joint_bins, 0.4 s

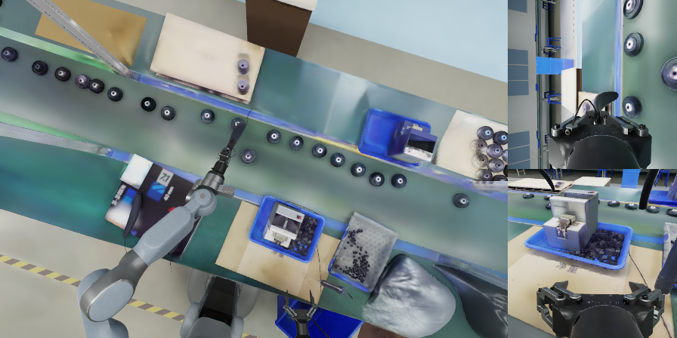R joints -117 72 69 135 25 -29 -31, 301 -326 97, 78 23 -58, 27 -96 -1, 103. L joints -46 -72 113 -64 -55 21 -9, 851 161 202, 89 -4 -45, -45 0 -89, 10. Camera 725 27 1082, 5 1 -100, 30 -95 0

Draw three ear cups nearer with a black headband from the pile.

128 128 128 128 128 128 128 255 144 122 123 173 140 109 151 0
